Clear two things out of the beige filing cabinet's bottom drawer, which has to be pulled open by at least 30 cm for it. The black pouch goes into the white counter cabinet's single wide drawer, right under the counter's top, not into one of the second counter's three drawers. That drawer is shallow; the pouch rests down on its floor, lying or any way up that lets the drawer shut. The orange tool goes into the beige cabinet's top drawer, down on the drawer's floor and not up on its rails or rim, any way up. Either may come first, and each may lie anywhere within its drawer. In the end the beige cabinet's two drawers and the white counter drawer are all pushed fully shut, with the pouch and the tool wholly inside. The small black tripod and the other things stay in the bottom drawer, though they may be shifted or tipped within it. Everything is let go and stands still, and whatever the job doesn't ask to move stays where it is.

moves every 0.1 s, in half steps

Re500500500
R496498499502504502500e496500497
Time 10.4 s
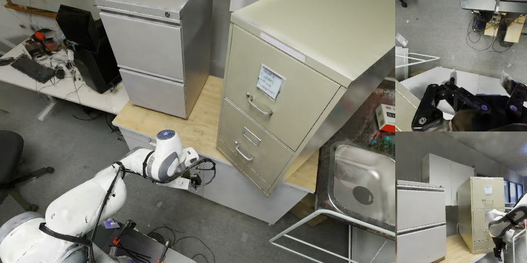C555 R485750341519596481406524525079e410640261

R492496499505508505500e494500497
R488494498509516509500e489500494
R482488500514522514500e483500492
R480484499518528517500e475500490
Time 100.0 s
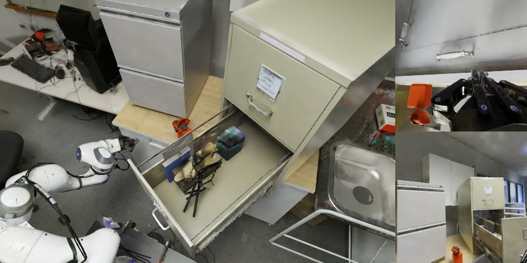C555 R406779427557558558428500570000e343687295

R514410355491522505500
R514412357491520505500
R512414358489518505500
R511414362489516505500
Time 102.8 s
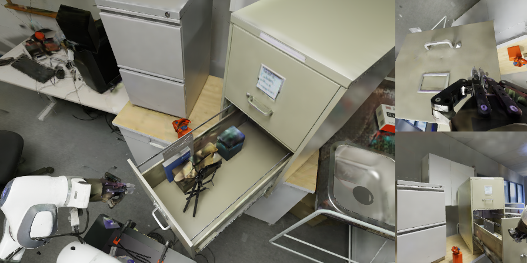C555 R438697321566569530456504590000e373696192

R533468537505498493500e502458516
R532466535505498493500e502460516
R529466536507498493500
R529466536509498493500
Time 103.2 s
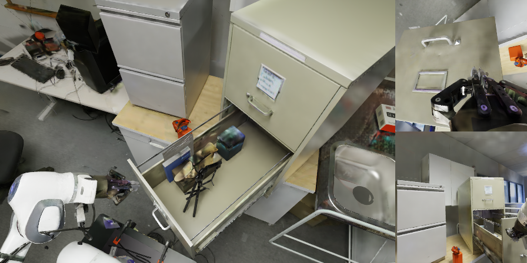C555 R441697324566569529455505589000e373691194

R536464543509498493500
R546464549509498493500
R564464561509498493500
R584464578509498491500
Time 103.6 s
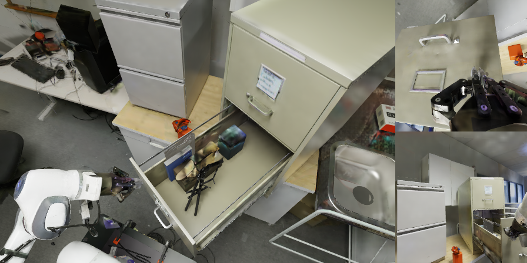C555 R444697326566569530455505589000e373689195

R591464585509498491500
R600464593509498491500
R604464595507498491500
R604464595507498493500
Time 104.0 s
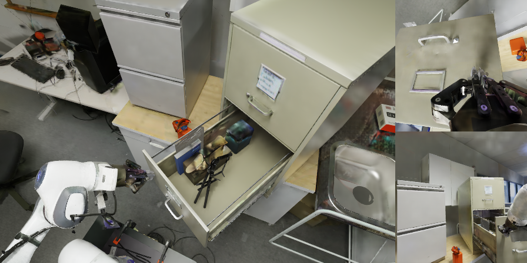C555 R454697334567568531455503589000e371678202

R586464581507500493500
R587464583507498495500e505406598
R589464585507498493500
R597462590507498493500
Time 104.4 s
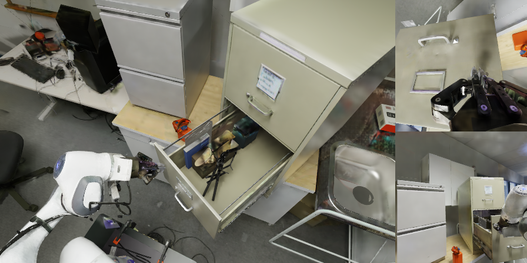C555 R464698343567568531455503589000e371666214

R584462578507496493500
R587462583507496493500
R593462588507496493500
R600462593507496493500
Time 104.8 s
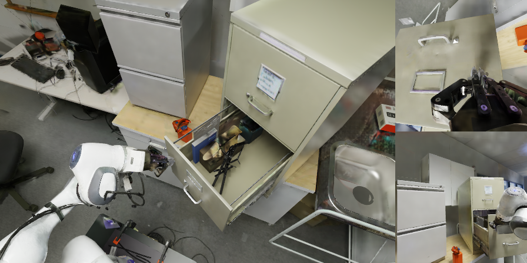C555 R473698350567568531455503589000e374658224

R587462583507496493500
R591462587509496493500
R597462590509496493500
R602462595509496491500
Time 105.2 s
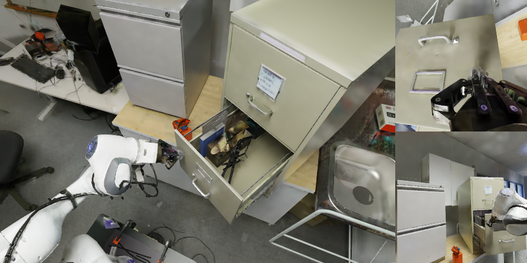C555 R482698357567568531455503589000e379650234

R587462583509496491500e548454593
R593462588509496493500e553458598
R597460590509496491500
R602458597509494491500
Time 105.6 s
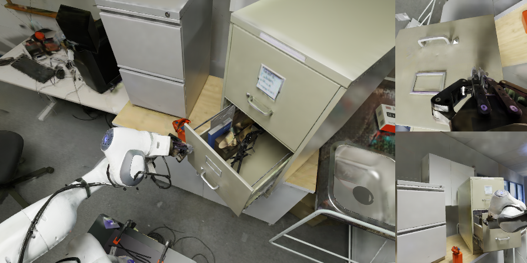C555 R491698365566568532455503589000e385645244

R587458585509494491500
R591458589509494491500
R596458592509494491500
R601456599510494489500
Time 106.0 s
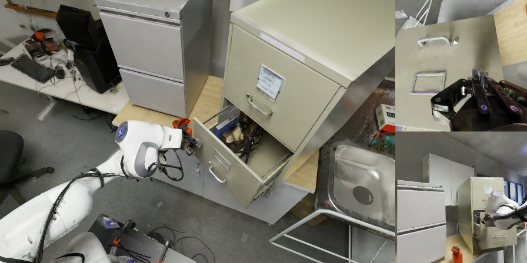C555 R500698372566568532454503589000e392642253

R589456589510494489500
R592456592512494489500
R596456596511494491500
R603454601511494491500
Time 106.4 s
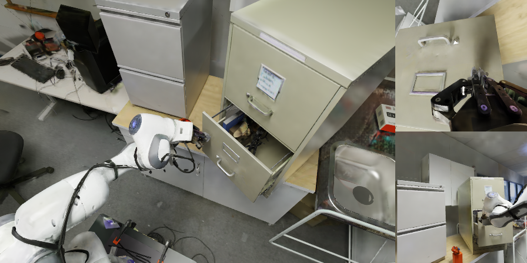C555 R508699379566568532454503589000e401641261

R589454589511494491500
R594454594512494489500
R592454594514494490500
R583454586514494490500
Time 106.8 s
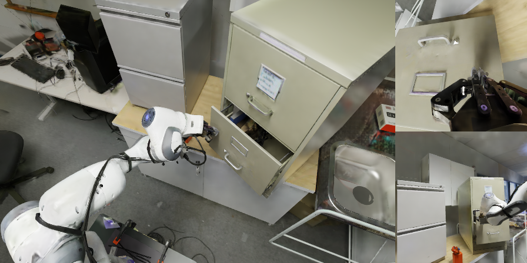C555 R517699387566568532454503589000e410641268

R579454584514494490500
R574454579512494489500
R561452569512494489500
R554452562511494491500
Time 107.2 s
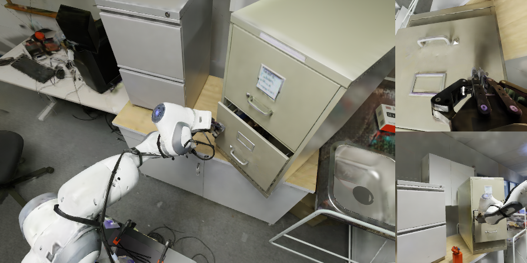C555 R524699392566567533453502588000e417642273

R550452559511494491500
R545450555511494491500
R543450552510494489500
R541450552510494489500
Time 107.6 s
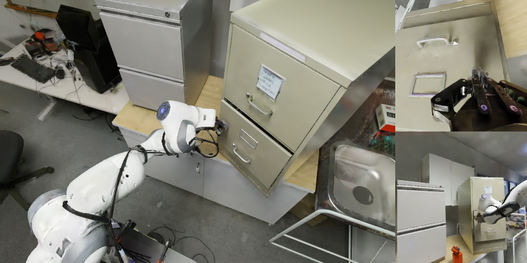C555 R527699395566567534454501589000e420642276

R541450552510494489500
R536450547509496491500
R536450547509496491500
R536450547509496491500
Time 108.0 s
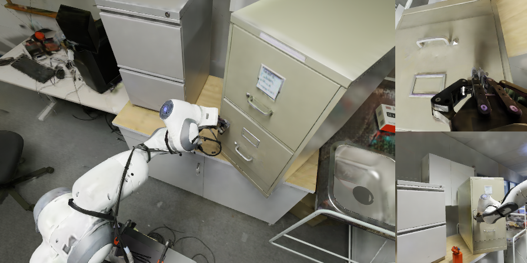C555 R530699397566567534453501589000e422643277

R532450545507496491500
R529450540507494491500
R525450538508494489500
R525450538508494489500
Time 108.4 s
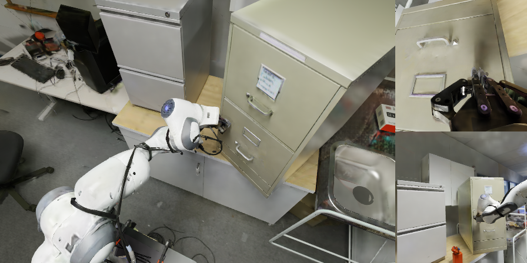C555 R530699397566567534454501589000e423643278

R525450538508494489500
R525450538510494489500
R525450538509494491500
R525450538509494491500
R525450538509494491500
R503454519509496491500
R482458498509496493500
R476432487521504497538
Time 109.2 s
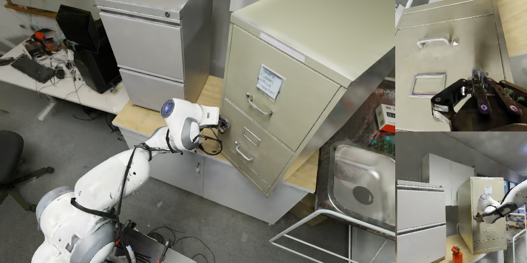C555 R530700397566567533454501589001e423643277

R469404476532510500538
R466380467542516506535
R465368461546520506527
R468370457547524509519
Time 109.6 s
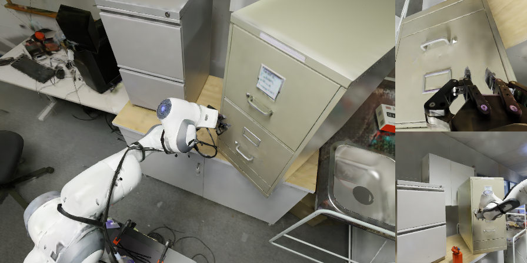C555 R527691393565566537463485592031e417642273

R470374457547524509510
R472380458547524511500
R472382458547524511500
R474382456547524511500
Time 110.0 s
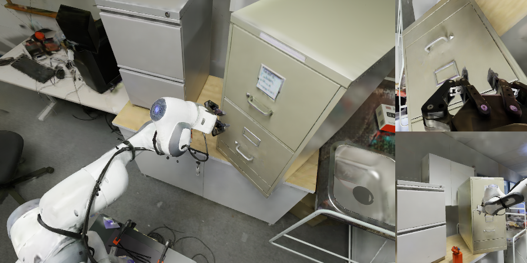C555 R525679387564565541479464591038e410640268

R476382456547524511500
R480384455547526511500
R482384455547526511500e440502467
R486386456547524513500e443502472
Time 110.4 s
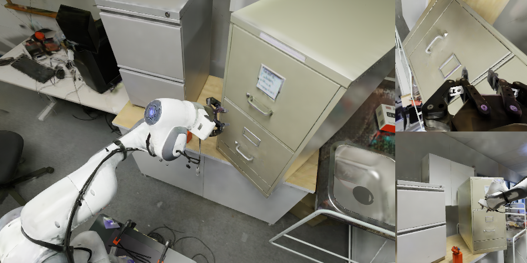C555 R524668381564562545495445583038e405640264

R490388454545524512500
R496390453545524510500
R500392454545526510500
R508392455547524513500
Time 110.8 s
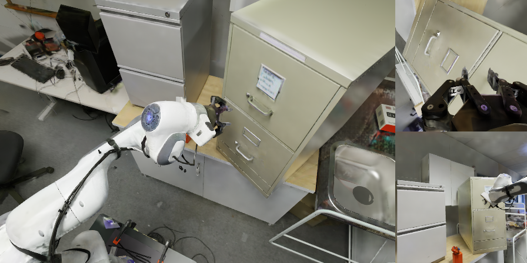C555 R525659375564559549511430570038e401640261

R517390454547524513500
R527388453547524511500
R533384454547524511500
R536384457547522511500
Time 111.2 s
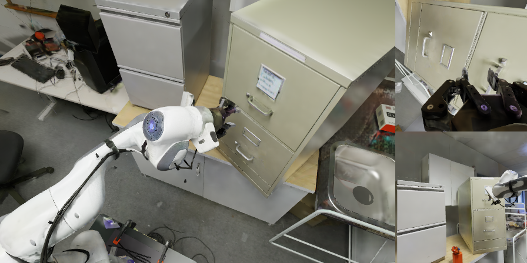C555 R530651368565555552526419553038e400641259

R538384459547522511500
R531392466542520506500
R526400473536516503500
R514416486526510500500
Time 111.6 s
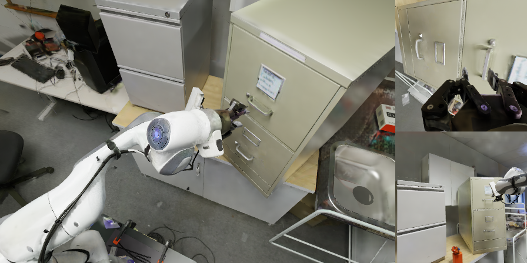C555 R534644363565552555537415537038e400641259

R509426493519506495500
R505434497515504494500
R504438499511504491500
R504438499511502491500
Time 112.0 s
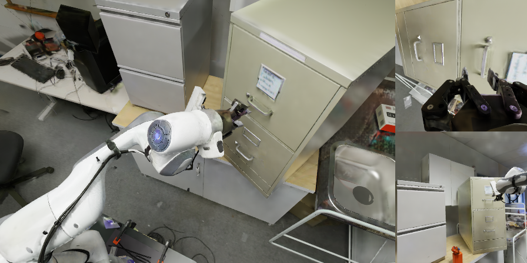C555 R535643362565551555539414534038e400640259

R504438499509502491500
R504446499509502491500
R502464498507502495500
R502482500
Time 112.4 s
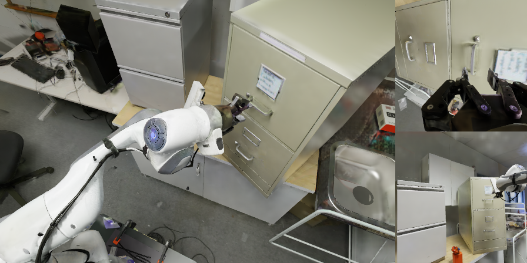C555 R535636362568547557536412530038e400640259

R500496500
hold
hold
R500504502
R500504502
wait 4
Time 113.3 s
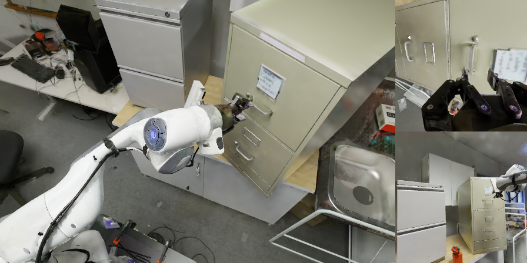C555 R536635362568546557536411529038e401640259

hold
R509508509
R522518519
R536528531
R545532537
R549530539
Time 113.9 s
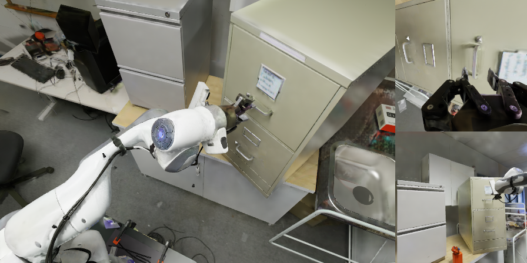C555 R539640366568546557536411529038e404640261

R546520535
R538512530
R531504524
R523500521
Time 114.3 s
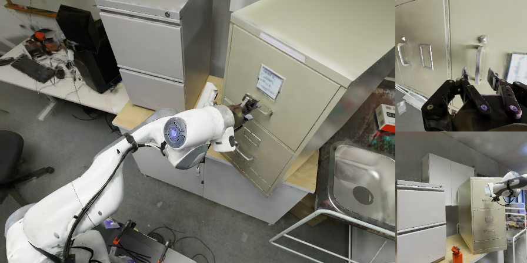C555 R545644370567546557537411528038e409640264

R520498519
R518498517
R518500515
R520502515
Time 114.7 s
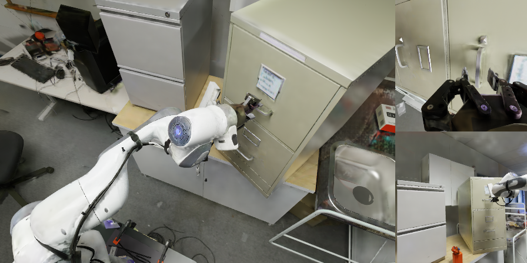C555 R546645372567546558537411528038e412640266

R516500512
R513496510
R509494507
R505492505
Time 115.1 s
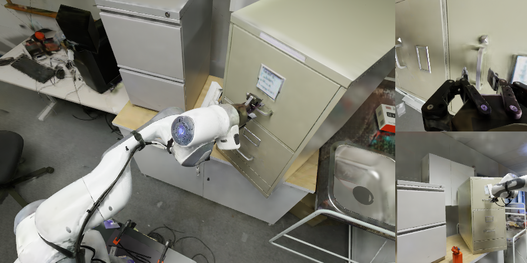C555 R548645373567546558537411528038e413640267

R504492503
R504492503
R504494503
R504498503
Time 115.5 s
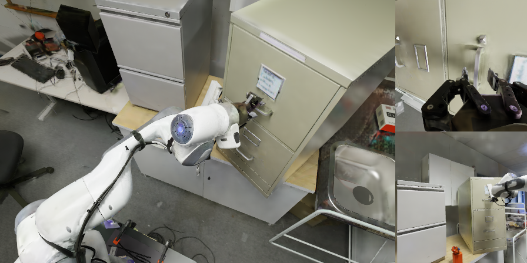C555 R548644373568546557536411529038e413640267

hold
hold
hold
hold
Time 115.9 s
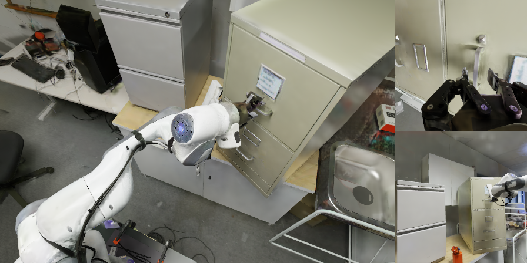C555 R549644373568546557536411529038e414641267

R498502500498500500462
R498502500498500500462
R498502500500500500465
R498502500500500500474
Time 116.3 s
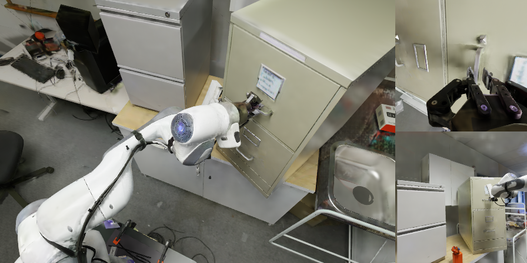C555 R549644373568546557535411529017e414641267

R498500500500500500483
R498496500502500500488
R498496500502500500488
R498496500502500500488
R498496500
R498496500
R498496500
R500496500
R484496488
R469496476
R446496456
R422496437
R413496429
